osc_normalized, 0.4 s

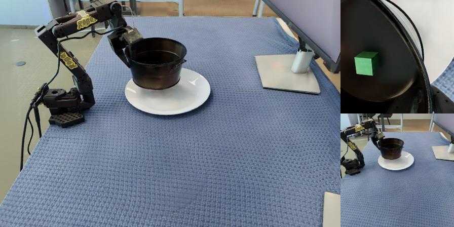R 149 90 109, 18 7 -98, -84 -51 -19, 3. Camera 263 -571 461, -2 78 -63, 100 1 -2

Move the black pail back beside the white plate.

[-0.214, 0.228, 0.006, 0.007, -0.001, 0.461, 1.00]
